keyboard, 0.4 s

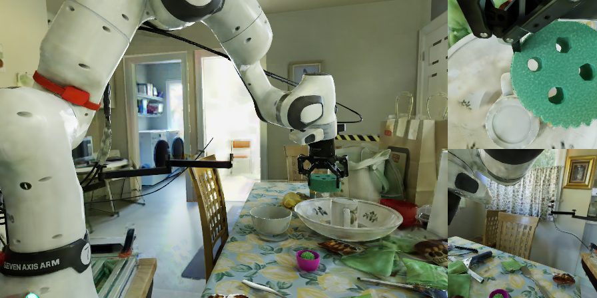R 305 198 850, 17 94 31, -89 1 47, 76. Camera 375, 0 9 100, 100 3 0

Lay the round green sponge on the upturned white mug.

> d37 f18 w22 e2 x40
